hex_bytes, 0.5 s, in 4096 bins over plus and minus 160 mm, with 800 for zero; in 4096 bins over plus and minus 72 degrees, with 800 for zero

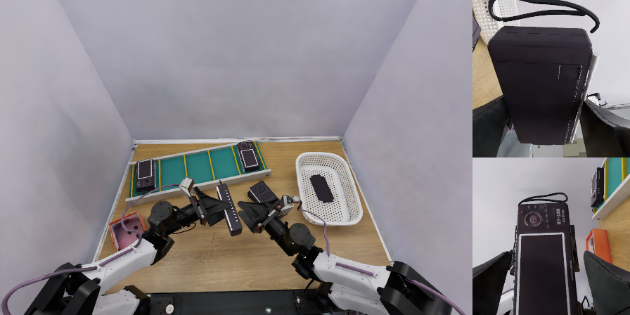R 18 653 310, -64 -10 76, -1 99 12, 85. L -38 648 310, 87 -1 49, 5 -99 -11, 76. Camera 887, 0 78 62, 100 1 0

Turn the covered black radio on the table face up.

6597DC7A280C76880F0007FC7E880080D8047FC4BB
